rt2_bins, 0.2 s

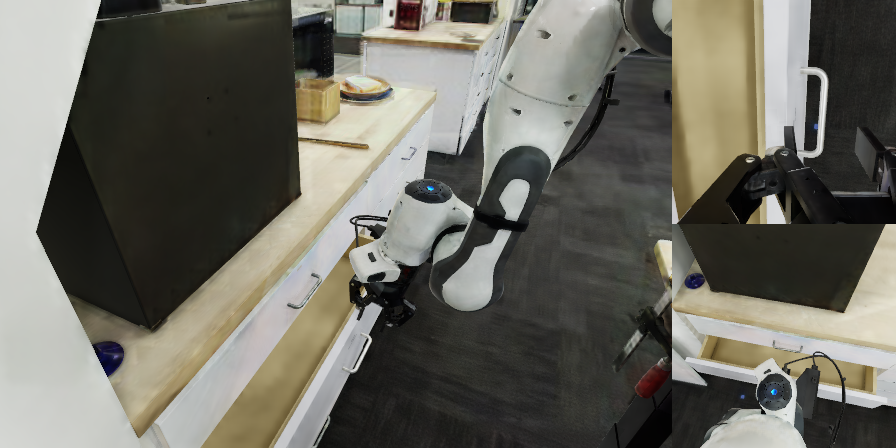R 611 -50 -163, 22 -1 -98, -98 1 -22, 49. Camera 446 483 467, 35 -75 -57, -91 -42 0

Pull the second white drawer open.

0 149 128 133 129 139 127 82
